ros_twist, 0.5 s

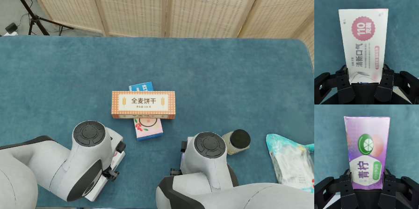R 277 -142 30, -20 2 -98, -10 -99 1, 48. L 303 155 31, -18 11 -98, -50 -87 -1, 52. Camera 240 -29 852, 36 0 -93, 2 -100 1

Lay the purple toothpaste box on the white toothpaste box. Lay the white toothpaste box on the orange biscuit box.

right_twist: {linear: {x: 0.000, y: 0.001, z: 0.068}, angular: {x: 0.00, y: 0.00, z: 0.00}}
right_gripper: {position: 0.008}
left_twist: {linear: {x: 0.000, y: 0.000, z: 0.069}, angular: {x: 0.00, y: 0.00, z: 0.01}}
left_gripper: {position: 0.012}
